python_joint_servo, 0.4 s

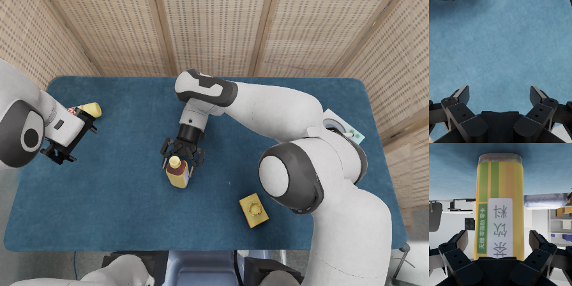R joints 4 57 30 -86 23 80 -6, 346 120 104, -94 21 -26, -21 -98 0, 85. L joints 1 -27 17 -151 9 125 77, 365 371 247, 0 0 -100, -93 36 0, 85. Camera 175 -10 863, 35 2 -94, 9 -100 1
right.servo_j([0.070, 0.986, 0.520, -1.503, 0.396, 1.391, -0.098])
right.gripper.move(0.085)
left.servo_j([0.019, -0.468, 0.298, -2.640, 0.164, 2.181, 1.346])
left.gripper.move(0.085)

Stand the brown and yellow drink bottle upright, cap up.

right.servo_j([0.054, 1.065, 0.506, -1.263, 0.400, 1.243, -0.026])
